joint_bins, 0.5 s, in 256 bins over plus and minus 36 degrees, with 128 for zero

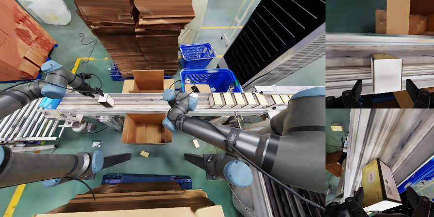R joints -37 -105 -114 -70 53 -49, 501 -293 97, 34 -54 -77, 92 37 14, 88. L joints -74 -95 -113 -63 81 14, 508 433 139, 4 -18 -98, 2 -98 18, 87. Camera 118 -94 779, 40 1 -92, 0 -100 -1

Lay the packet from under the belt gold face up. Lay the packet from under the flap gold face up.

144 140 98 153 103 98 255 116 94 178 71 147 118 255
